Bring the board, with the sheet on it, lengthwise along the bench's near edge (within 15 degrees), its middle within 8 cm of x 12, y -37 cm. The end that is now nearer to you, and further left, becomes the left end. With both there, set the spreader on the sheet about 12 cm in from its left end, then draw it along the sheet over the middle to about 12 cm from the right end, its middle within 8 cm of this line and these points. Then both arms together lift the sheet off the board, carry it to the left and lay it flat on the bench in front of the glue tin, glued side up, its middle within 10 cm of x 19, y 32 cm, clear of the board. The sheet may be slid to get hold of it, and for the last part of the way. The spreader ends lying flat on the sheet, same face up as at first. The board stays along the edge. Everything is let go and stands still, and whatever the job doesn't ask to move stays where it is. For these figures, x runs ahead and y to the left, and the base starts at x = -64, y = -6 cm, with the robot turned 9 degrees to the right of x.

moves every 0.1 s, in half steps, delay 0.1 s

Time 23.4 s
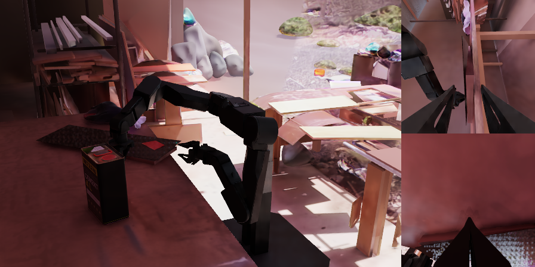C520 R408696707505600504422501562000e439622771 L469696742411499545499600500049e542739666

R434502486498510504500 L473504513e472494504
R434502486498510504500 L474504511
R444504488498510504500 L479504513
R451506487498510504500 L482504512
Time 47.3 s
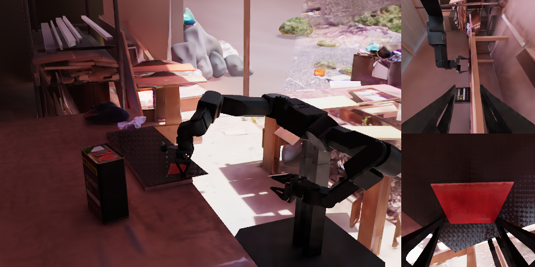C520 R481694679498600500508500600099e512630740 L569694650418499557500600501045e648639595

R498506506
R498506506
R498506506
R498506506
R498506506
R499504504
R499504504
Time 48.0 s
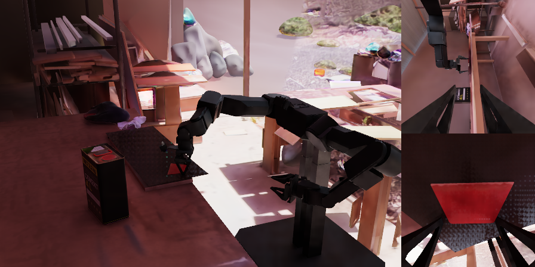C520 R481694679499600500507500600099e512630740 L569694650418499557500600501045e648639595

R499504504
R499504502
hold
R499504502
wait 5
R499502502501500498483
R499502502501500498483
R500502500500500500491
R501500496
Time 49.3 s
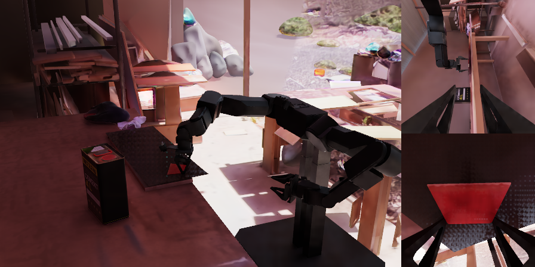C520 R480694680499600500508500600087e511630741 L569694650418499557500600501045e648639595

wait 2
R503500497500498500506
hold
R501498498
R501494498
R501480498
R501468498
R499460497499492502500
R498454495499484502500
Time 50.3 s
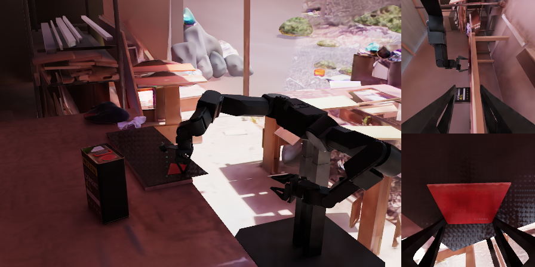C520 R481694680501600501505499600087e512629741 L569694650418499557500600501045e648639595

R497454497499474504500
R494454500498468506500
R495460502496464505500
R493462502498462506500
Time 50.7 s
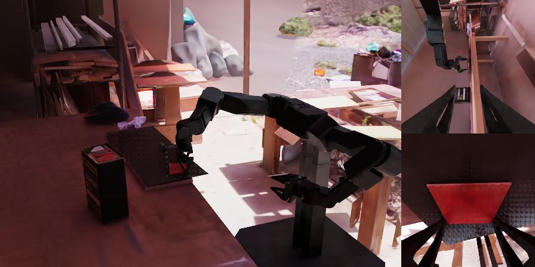C520 R481692680502600501483499598087e512626743 L569694650418499557500600501045e648639595

R497462503499462504500
R496460500498462506500
R495462502498464506500
R495462502498464506500
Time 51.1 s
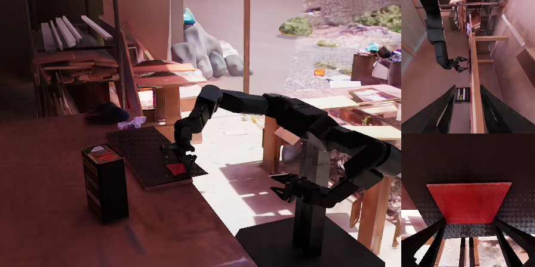C520 R481692681503600502456500590087e511625747 L569694650418499557500600501045e648639595

R496462500498462506500
R496460500498462506500
R495460502498464506500
R493460502498464506500
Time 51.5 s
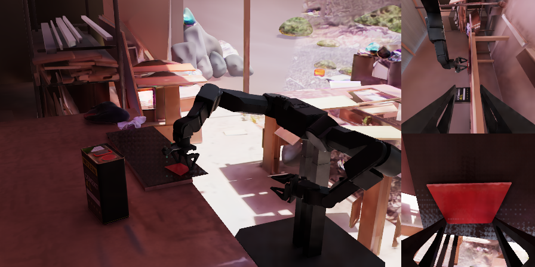C520 R481691682504600502433501574087e510624750 L569694650418499557500600501045e648639595

R493462502498464506500e512462509
R493462502496464505500e513460505
R487456506499464508500
R486458503498466506500
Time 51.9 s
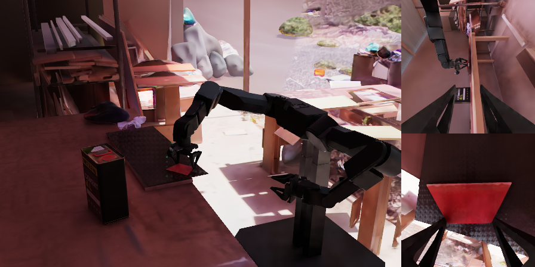C520 R482691683504600503414502551087e510622751 L569694650418499557500600501045e648639595

R486462503500468506500
R482462502500470506500
R484464502502468505500e516472487
R482466502504468506500e519472478
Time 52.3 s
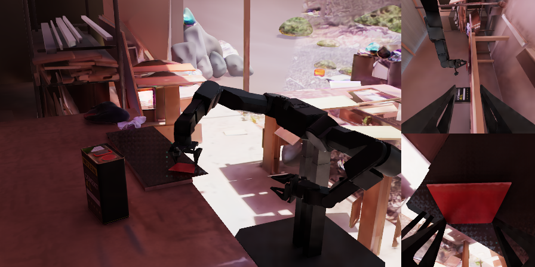C520 R482691684505600507403503525087e510622751 L569694650418499557500600501045e648639595

R478460500509468510500
R487456489507466509500
R495460481507466509500
R494466487507466509500
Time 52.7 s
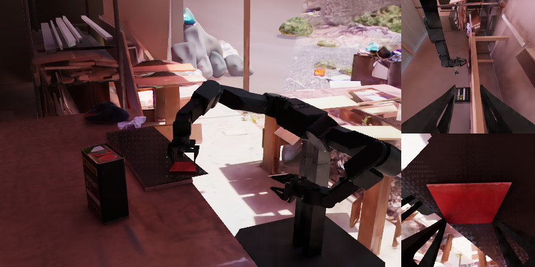C520 R480689687501599515400501500087e512621748 L569694650418499557500600501045e648639595

R494468487506466507500e522478466
R494470489506466507500e523478462
R491466490509466510500
R490456487507464509500
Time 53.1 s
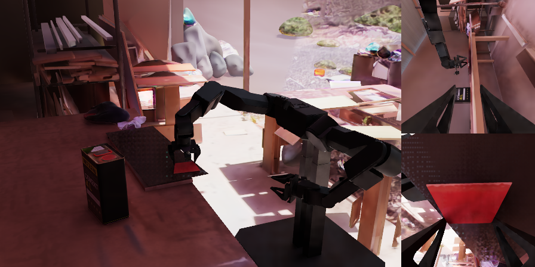C520 R480690688498598521403503477087e513621744 L569694650418499557500600501045e648639595

R491460486507466509500
R490462487506470511500
R495464485503474510500
R493468484501480509500
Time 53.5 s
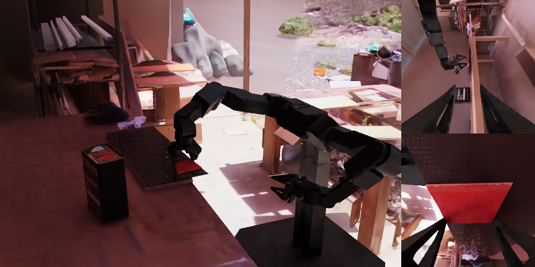C520 R479689689490596526412504452087e515621739 L569694650418499557500600501045e648639595

R496470483499488508500
R497474480497494507500
R501474481496496505500e517480483
R501472481498498506500e517480483
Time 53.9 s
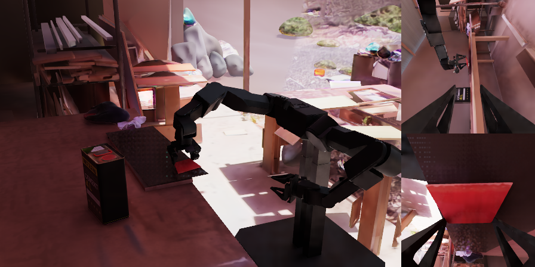C520 R479690689489596525414504448087e516621738 L569694650418499557500600501045e648639595

R499468487499498508500
R500466483495496507500
R499466487497496507500
R501472487
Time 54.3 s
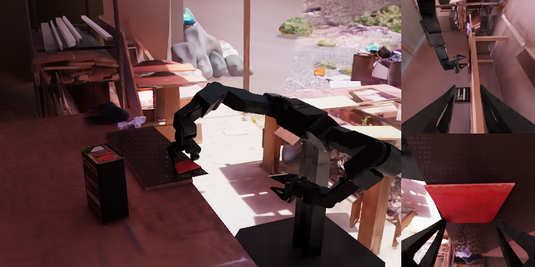C520 R478688689487596525414502448087e516621737 L569694650418499557500600501045e648639595

R502484488
R503496493
R499498497
R497496501
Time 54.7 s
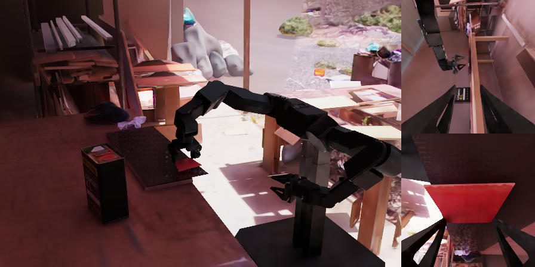C520 R479686687486596525415501447087e517619737 L569694650418499557500600501045e648639595

hold
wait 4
B504501499
B509501498
B514502498
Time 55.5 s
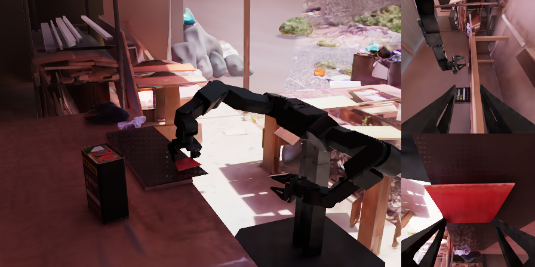C520 R478686687486596524415501447087e517619736 L569694649418499557500600501045e647639595

B517502498
B519503498
B519503498
B519503498
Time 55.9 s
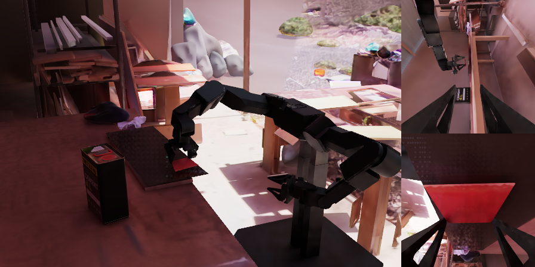C520 R474686686486596525415501448087e513619735 L564694648418499557500600501045e643639593

B519503498
B519503498
B519503498
B519503498
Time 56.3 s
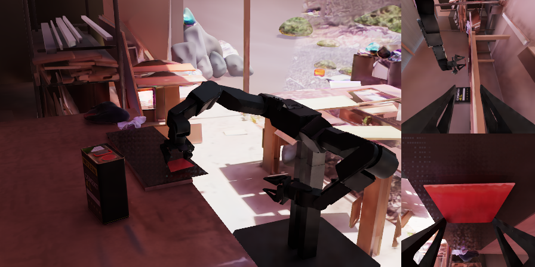C520 R470686684486596525415501448087e509619734 L560694646418499558500600501045e638639591

B519503498
B519503498
B519503498
B519503498
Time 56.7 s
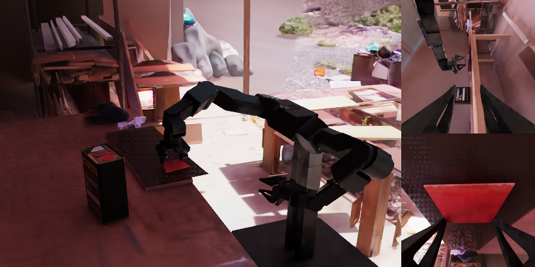C520 R465686683486596525414501448087e505619732 L555694644419499558500600501045e634639588

B519503498
B519503498
B519503498
B519503498
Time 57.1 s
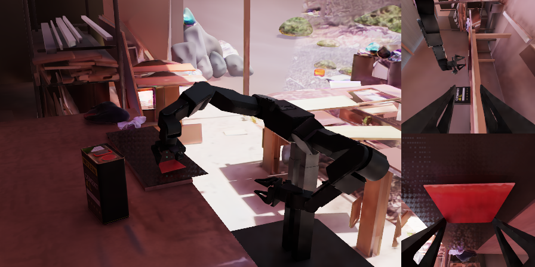C520 R461686681486596525414501449087e500619730 L551694642419499558500600501045e629639586

B519503498
B519503498
B519503497
B519503497
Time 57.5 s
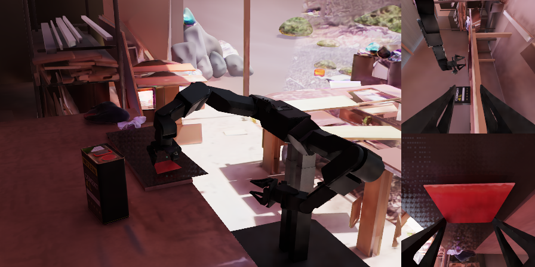C520 R456686680486596525414501449087e496619728 L546694640419499559500600501045e624639584

B514502498
B509502499
hold
hold
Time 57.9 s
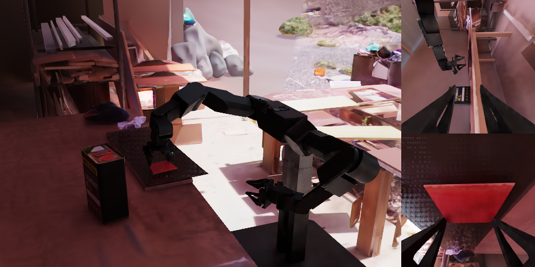C520 R453686679486596525414501449087e493619727 L543694639419499559500600501045e621639583

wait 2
R501506503
R504510506
R510518508
R514524516
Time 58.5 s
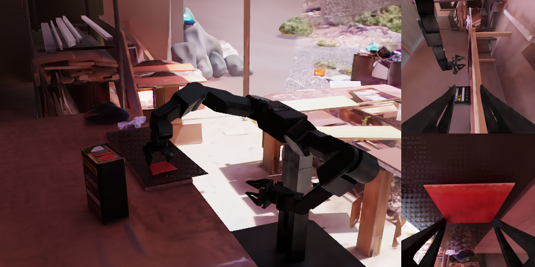C520 R453687678485596525414499449087e493619728 L543694639419499559500600501045e621639582

R513526522
R513526524
R510520531501500496500
R505516540503502497500
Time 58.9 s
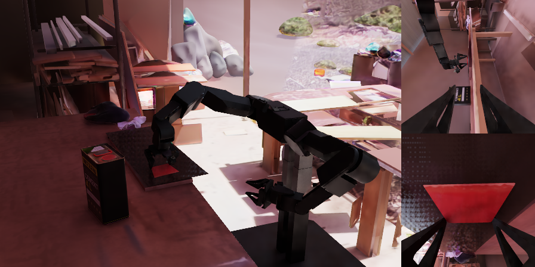C520 R455691682485596524414500450087e491619732 L543694639419499559500600501045e621639582

R494512553503504499500
R490508558503506499500
R486504569504508499500
R484504573504508499500
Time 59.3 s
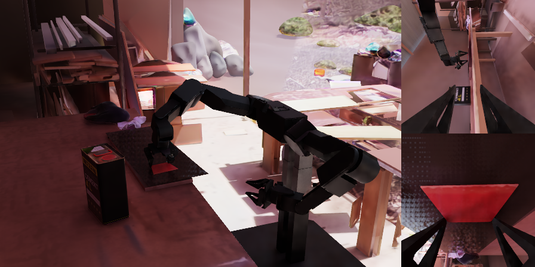C520 R452692691486596526412500453087e489617740 L543694639419499559500600501045e621639582

R483506577503510497500
R482506579503510499500
R482506579504510499500
R485506577503510497500e488506564
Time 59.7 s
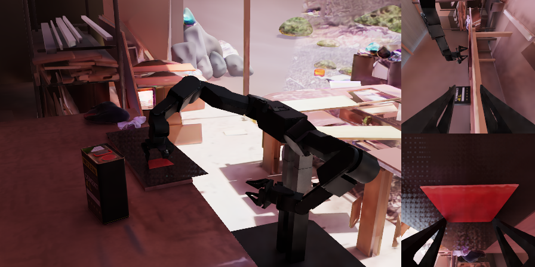C520 R448692706488595528409500460087e487616751 L543694639419499559500600501045e621639582

R486506574503510499500e488510564
R486510574501510498500
R489514571501508496500
R487514572503510497500
